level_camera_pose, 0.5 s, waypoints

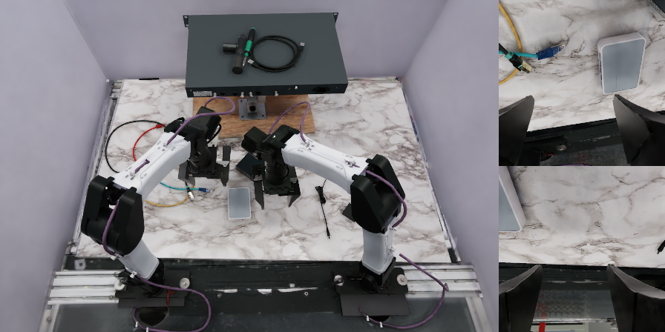R 78 866 367, 2 100 -4, 100 -2 9, 71. L -118 850 429, 13 97 18, 99 -11 -7, 90. Camera 965, 0 87 49, 100 0 0
R520716342502600496600498509071 L471712357513597518599489493090

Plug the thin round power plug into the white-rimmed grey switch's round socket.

R556725331498600502599501514031 L492728356500600498600500504090
